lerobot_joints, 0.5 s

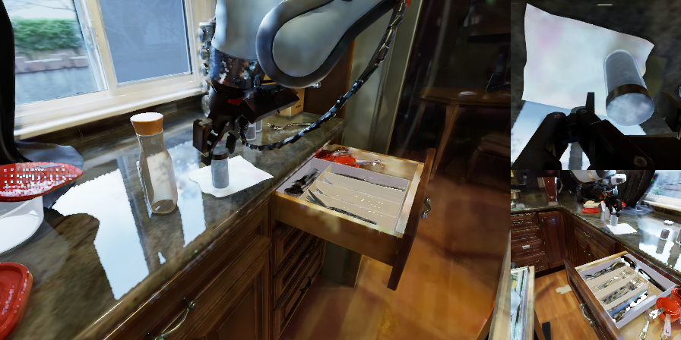R joints 24 15 2 -111 -12 143 27, 621 290 80, 29 3 -96, -13 99 0, 67. Camera 209 605 321, 61 -63 -47, -72 -69 0
{"j1.pos": 24.1, "j2.pos": 15.5, "j3.pos": 2.4, "j4.pos": -110.7, "j5.pos": -11.9, "j6.pos": 143.4, "j7.pos": 26.8, "grip.pos": 77}

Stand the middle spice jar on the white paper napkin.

{"j1.pos": 19.8, "j2.pos": 12.8, "j3.pos": 1.8, "j4.pos": -106.4, "j5.pos": -8.8, "j6.pos": 137.2, "j7.pos": 21.2, "grip.pos": 77}
